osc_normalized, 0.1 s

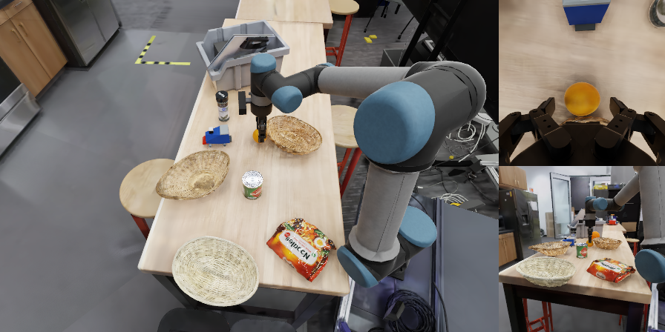R 518 -238 47, 0 0 -100, 42 -91 0, 85. Camera 291 444 788, 22 -56 -80, -93 -37 0

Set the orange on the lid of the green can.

[-0.002, 0.001, -0.008, 0.000, 0.000, 0.000, -1.00]
